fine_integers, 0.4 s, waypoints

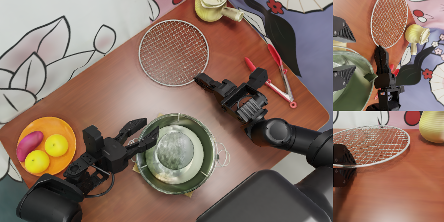R 385 -243 21, 78 7 -62, -62 -5 -78, 5. L 331 4 149, 8 -87 -49, -89 -28 36, 45. Camera 216 31 920, 16 -12 -98, -61 -79 0
38522,-24298,2079,-17451,15971,-7706,543,33104,430,14893,18743,-10902,7329,4519

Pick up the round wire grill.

38525,-24261,2593,-17491,16019,-7640,0,34019,1718,18183,18722,-10511,7182,4570
